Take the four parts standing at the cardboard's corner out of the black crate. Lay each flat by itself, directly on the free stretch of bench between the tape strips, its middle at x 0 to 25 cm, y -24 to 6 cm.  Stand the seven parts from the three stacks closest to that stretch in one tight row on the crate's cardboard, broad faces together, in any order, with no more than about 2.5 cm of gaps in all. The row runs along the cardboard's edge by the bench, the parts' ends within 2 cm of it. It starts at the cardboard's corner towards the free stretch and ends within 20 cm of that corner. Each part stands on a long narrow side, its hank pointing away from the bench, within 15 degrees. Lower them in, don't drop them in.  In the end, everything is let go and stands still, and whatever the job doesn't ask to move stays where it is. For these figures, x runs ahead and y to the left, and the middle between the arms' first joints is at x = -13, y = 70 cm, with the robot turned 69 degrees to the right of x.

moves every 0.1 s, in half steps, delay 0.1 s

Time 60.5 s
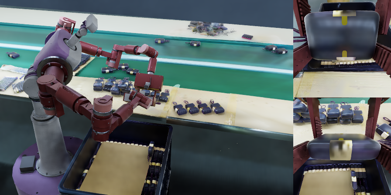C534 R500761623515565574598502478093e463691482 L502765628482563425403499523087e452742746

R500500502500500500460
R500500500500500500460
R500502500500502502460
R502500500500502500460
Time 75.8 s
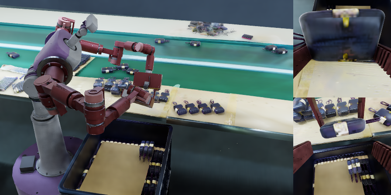C534 R498757615514571569595510470093e458681480 L501766630486577438402498519087e456734744

R503494509509486483500 L499494490496508499490
hold
hold
hold
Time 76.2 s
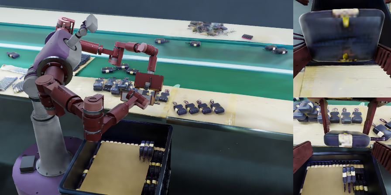C534 R498755617515565574598501480093e456686477 L502766628483576437403498524087e456733740

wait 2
R503502505
R507504507502502502500
R512506512
R514508516501502504500
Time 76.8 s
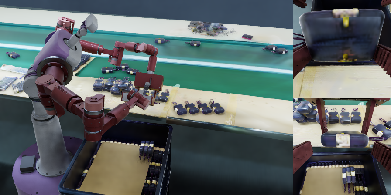C534 R499756618515565575598502478093e457686478 L502766628483576437403498524087e456733740

R510514518
R506520517
R502518516
R502518516e517492519
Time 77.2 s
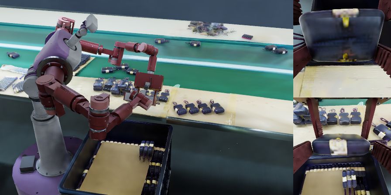C534 R501759621515564575597504478093e461687481 L502766628483576437403498524087e456733740

R502512512e514490514
R501506506
R499502504500500500460
R500500502500500500460
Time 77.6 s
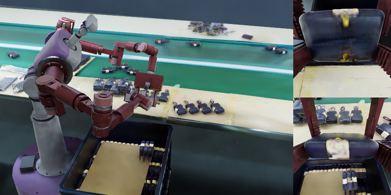C534 R501761623514565575597504478090e463687483 L502766628483576437403498524087e456733740

R500500500500500500460
R500500500500500500460
R500500500500500500460
hold
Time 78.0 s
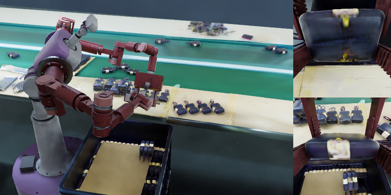C534 R501761623514565575597504478087e463687484 L502766628483576437403498524087e456733740

L502500502500500500514
L502500502500500500507
R498498498 L504490511
R499498494500500502490 L507480519
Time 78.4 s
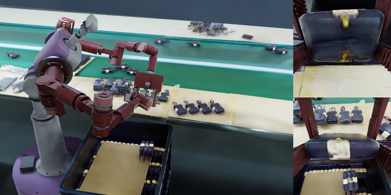C534 R501761623514565575597504478087e463686484 L502765628482576437403498524095e456733741

R490500486494510513490 L512478528502496500500
R481500479488520525490 L517476535504490499500
R478502472479534535490 L530482555510468498500
R476508470473548548490 L541490575516450498500
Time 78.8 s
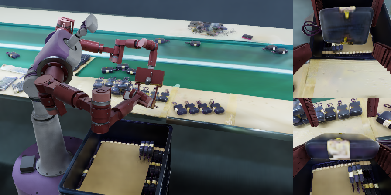C534 R499762619513572568592517464087e463680485 L504760634487577438401497517094e457730745

R474540470469554548490 L551498591522438499500
R474570470467558546490e537434580 L554502597526430500500
R474602468466562539490e548450600 L553508593526428504500
R471628465464564535490 L550512586525426508500
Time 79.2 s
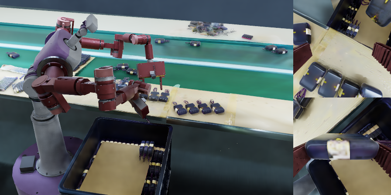C534 R493773612509590544556532423087e470667500 L515760653514587453406497466094e456726757

R472626470463564531490 L543530575525426512500
R476618474462568527490 L535544562522428515500
R482606483465560519490 L530550555517430519500
R489594492470552512490 L525550546515432518500
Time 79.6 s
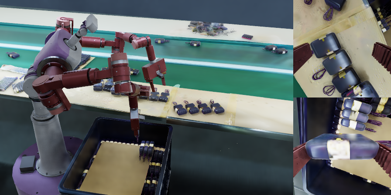C534 R488799606503599514502514401087e481666525 L524768669522595480440497420094e457722756

R494580497481532505490 L519546535512450516500
R496570501491512503490 L514540528506468511500
R496556499496506501490e515548518 L509532520501482506500
R498544500e511540508 L508526515
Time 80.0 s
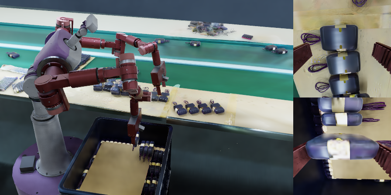C534 R487815605500600501480501402087e487675540 L528777677517598494471499404094e459721750

R498528500 L505516509
R498516500 L502510502
R500508500 L500504500
hold
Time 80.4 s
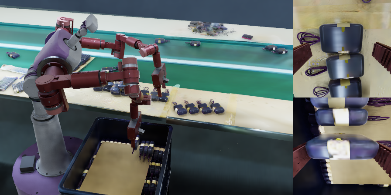C534 R487820605500600500480500402087e489680541 L528780677516599494472499404094e458723750

hold
hold
R502504498 L500504502
R504506499 L500508502
R506514499 L500516502
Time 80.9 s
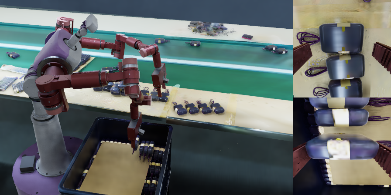C534 R487821605500600500480500402087e489681542 L528781678516599494472499404094e458723750

R508522499502498500490 L500524502502502500500
R504526499 L500528500
R502526498 L500528500
R502526498 L500528500
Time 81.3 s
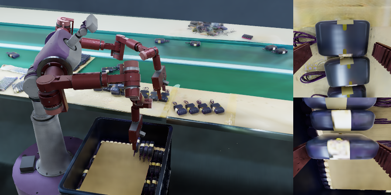C534 R489826605500600501481501402087e489684542 L528786678516599495471499404094e458726750

R502524498 L500528500
R502518498 L500518500
R504510501 L500510500
R504504501 L500504500500500500460
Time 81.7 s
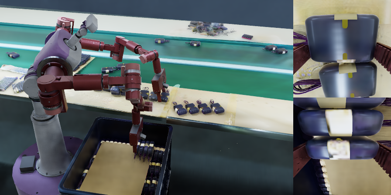C534 R490830605500600501481501402087e490687542 L528790678516599495471499404094e457728749

L498502502500500500460
R500500500500500500514 L498502502500500500460
R500500498500500500506 L500500500500500500460
L500500500500500500460
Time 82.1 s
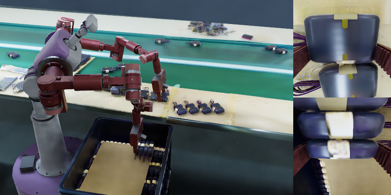C534 R490830605500600501481501402092e490688542 L528791678516599494471499404087e457728750

hold
hold
hold
R502492502 L500490498
R501482504 L500480498
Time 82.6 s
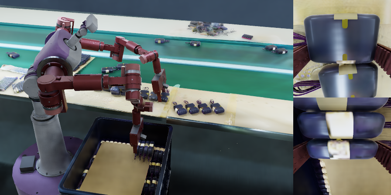C534 R490830605500600501481501402093e490687542 L528791678516599495471500404087e457728749

R501446504 L499458496
R502414502 L499440494
R506384501 L494434485499508496490
R506366501500498500500 L487434476497516491490
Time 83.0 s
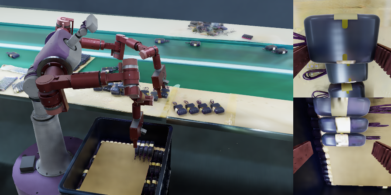C534 R490817605500600501481501402093e488678539 L528781677516598495470500405087e458724750

R510362499509482497500 L478438454492538485490
R512364500519468493500 L470440433487556478490
R514376500531448484500e445466368 L461458423481562475490
R516386500537430479500e438496349 L457476419478568474490
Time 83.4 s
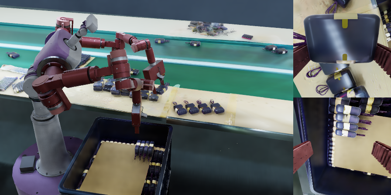C534 R492788606502599511502511401093e479664523 L522768665525595480440499420087e458723754

R517400509539428471500 L457492421475570480490
R518410517540428465500 L455498421472570484490
R517426521536430459500 L454498416470568487490e478560499
R519436523535434453500 L452498414467568491490e483556475
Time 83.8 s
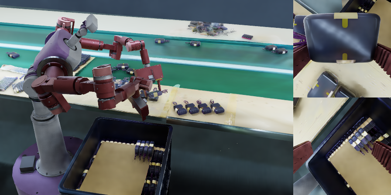C534 R495767609509590543561529426093e467667495 L513766647520584449407500464087e453732758

R514450526534438448500 L452500418466568497490
R512460526532444446500 L455500424469564502490
R507474521525460455500 L468498445477546505490
R508486517517474468500 L477498462483532506490
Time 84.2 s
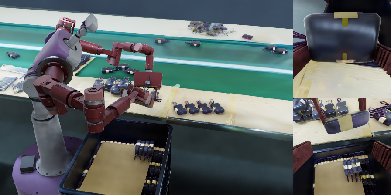C534 R498757615515571569595510470093e458680480 L504765631491568428401500513087e452740751

R502494510508486485500 L489498480491516503490
L497498493
hold
hold
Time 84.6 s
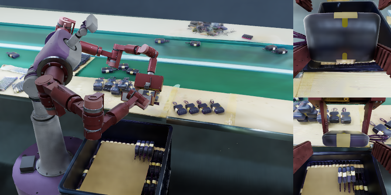C534 R498756617515565574598501479093e457685478 L502766627482564425403499523087e453740745

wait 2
R502504502
R503506505500502498500
R506510511
R510512518500502500500
R507514519
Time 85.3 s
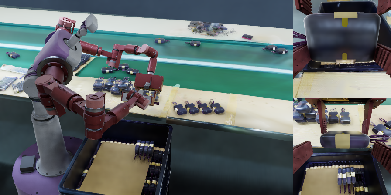C534 R499757618516565574597501478093e458685479 L502766627482564425403499523087e453740745

R505514519
R506514517
R504516517
R500510512
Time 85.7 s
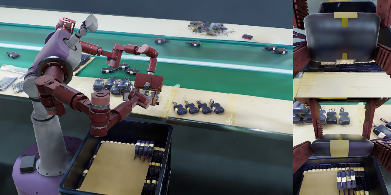C534 R501760622517565574597501477093e462685482 L502766627482564425403499523087e453740745

R501506508
R501504504500500500460e505488507
R500502502500500500460e501486504
R500500500500500500460
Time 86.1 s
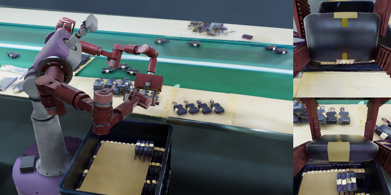C534 R501761624517564575597501477087e464684484 L501766627482564426403499523087e453740745

R500500500500500500460
R500500500500500500460
hold
L502498500500502500514
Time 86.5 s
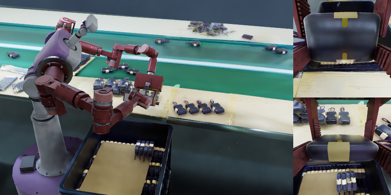C534 R501761624517565575597501477087e464684485 L501766627482564426403499523087e453740745

L504496503500502500507
R496498497 L504488513
R497496493 L507484523
R486498486494510513490 L511482532502494498500
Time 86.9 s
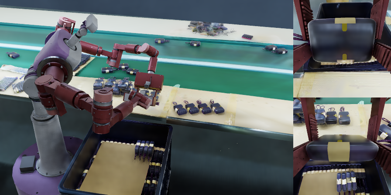C534 R501761624517565574597501477087e464682485 L502764628481564425403499524094e453739746

R475500480490520525490 L514482539504490499500
R469502475480534538490 L515488561514468498500
R466508471472548550490 L518494580523446497500
R466538471471554548490 L520502594530434500500
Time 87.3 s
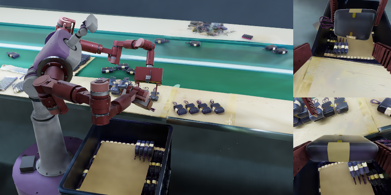C534 R495762618514577563586522454087e464673489 L504760639495569428400498504094e452737756

R466570471469558546490e535430588 L521504600534426505500
R464604470466562541490e550444613 L520508596533424507500
R462626468464566537490 L519512590532424513500e512468500
R464626472463566531490 L517530577530424519500e518478472
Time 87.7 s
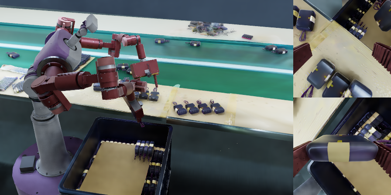C534 R487779611508593536543529415087e472661509 L509762660525585454415497448094e450731768

R467620475462568527490 L513544563527424522500
R478606485465560519490 L508548554522426526500
R487592492470552514490 L505548547518428527500
R492578499481532507490 L505544537511448522500
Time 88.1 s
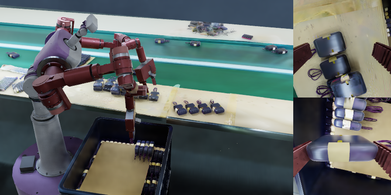C534 R483804606502600507492507401087e483665535 L511771674525596487460498408094e454727761

R496570501491512503490 L504540529506466515500
R496554499498506502490e516548516 L503532523503482509500
R496542499e511540506 L504524515501496504500
R498528500 L505516509
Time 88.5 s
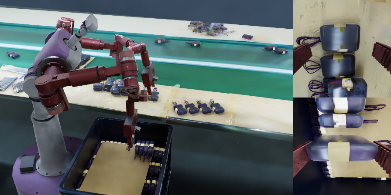C534 R482817606500600500481499402087e487674545 L512778679517598496481499402094e455728757

R500518500 L501510504
R500508500 L499504504
hold
hold
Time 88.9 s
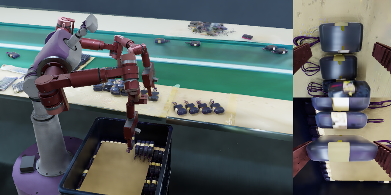C534 R482820606499600500480500402087e488677546 L512780679516599496482499402094e455729758

hold
R502504500 L500504502
R504508501498500498490 L500508500
R504516499 L500516500
R506522499499498496490 L500524502
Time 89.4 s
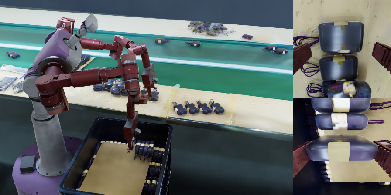C534 R482821606500600499480499402087e488678547 L512781679516599496481499402094e454730758

R504526499 L500528502
R502526500 L500528502
R502526500 L500528502
R502526500 L500528500
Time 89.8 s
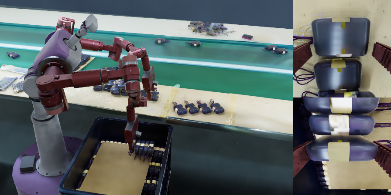C534 R483827606502600499481499402087e489681549 L512787679516599496481499402094e453733758

R502518498 L500518500
R504510499 L498510502
R504504499 L500504502500500500460
L502502500500500500460
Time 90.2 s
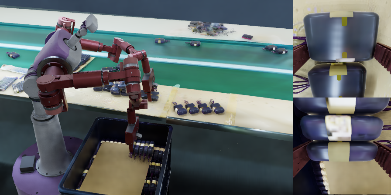C534 R484830606502600499481499402087e490684550 L512791680516599496482499402090e453734758

R502500498500500500514 L500500500500500500460
R502500500500500500506 L500500500500500500460
L500500500500500500460
hold
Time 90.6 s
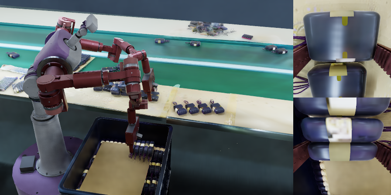C534 R485830606502600499481499402094e490684550 L512791680516599496482499402086e452734758

hold
hold
R500492500 L500490500
R499482504 L498480498
R503448505 L499460496
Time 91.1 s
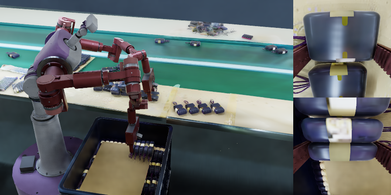C534 R485829606502600499481499402093e489683549 L512790680516599496482499402086e453734758

R501416504 L499442496
R506384503 L498436484499508496490
R508364499 L496436471499516492490
R516362498511484496500 L495436449494540483490
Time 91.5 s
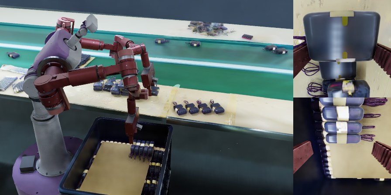C534 R485810606502600498482499402093e486670542 L511778678518598495478499402086e455729758

R523366497519466493500e456440386 L494438432490560474490
R527376498528446488500e449466357 L489458424484568473490
R528384500537430481500 L486478419480572475490
R529400506538428473500 L482492418475574478490
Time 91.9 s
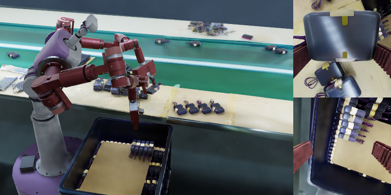C534 R489782606506598517518515403093e476659519 L509767662529592474435499424086e454728760

R530412513539428467500 L480500418473574480490e474554514
R530424519538430461500 L480500414468574485490e478554497
R529436523537434455500 L479500412467574491490
R520450525534438450500 L480500418468570497490
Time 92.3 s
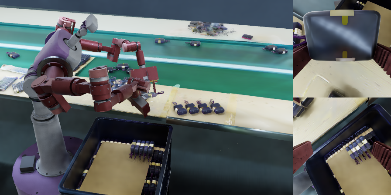C534 R495764610512586550573526437093e464667491 L506766643516579441404500474086e450738761

R517460525532442446500 L479498422467568501490
R511474522525458457500 L485494441475550504490
R506486517517476470500 L490494460485534506490
R502494510509488483500 L495496479491518503490
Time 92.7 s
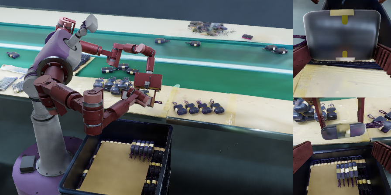C534 R498756616515568572597504475093e457680479 L502766629485565425402499518087e452741750

L499496492
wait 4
R501500504
R505498507
R508504511498500502500
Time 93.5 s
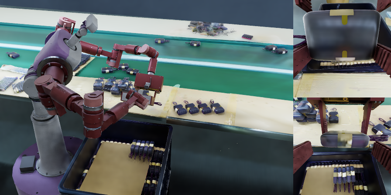C534 R498755617516565574598501478093e457683478 L501765627481563424403499523087e453740746

R510512516
R506516517500500502500
R502518514
R502516514
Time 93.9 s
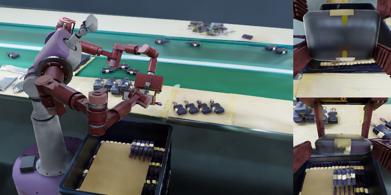C534 R500757620515566574598502478093e460683481 L501765627481563424403499523087e453740746

R504514515e517490519
R502510510e512488514
R499504506
R499500504500500500460
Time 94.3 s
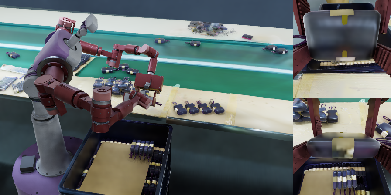C534 R500761623515566574598502478093e463682484 L501765627481563424403499523087e453740746

R500502502500500500460
R500500500500500500460
R500500500500500500460
R500500500500500500460
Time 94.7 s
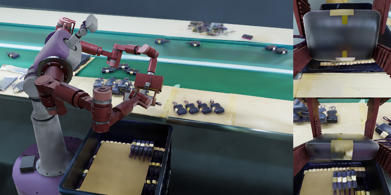C534 R501761623515566574598502478087e463682485 L501765627481563425403499524087e453740746

hold
L500500502500500500514
L501500504500500500507
R498500498 L504492513
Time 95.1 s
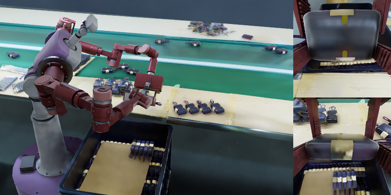C534 R501761623515566574598502478087e463681485 L501765627481563425403499524092e453740746

R495498495500502502490 L507484523
R480498487494512513490 L509480534504494499500
R466500481489518523490 L508480540506490499500
R459504478479532535490 L503488563516468498500
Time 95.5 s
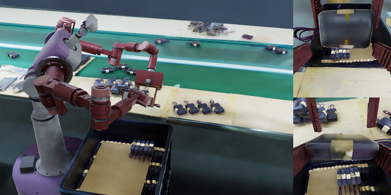C534 R498761621515569571595509471087e463677486 L503762632483564425402498521094e452739751

R453508475473548548490e508398558 L496496584529446496500
R453538475469554546490 L489502603538434500500
R453570473467560544490 L487502611544424505500
R452604473464562539490 L489506603543422510500
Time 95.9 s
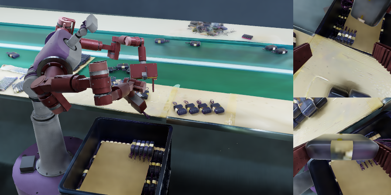C534 R488767615510586549568530433087e466660500 L501761651512580442403496475094e450734767

R450628470464566535490 L486510591540422516500e518460490
R452628473463566529490 L486526581537422524500e521476467
R457622477462566525490e559532646 L485544573532422529500
R472608486465560517490e550554629 L489548563525426534500
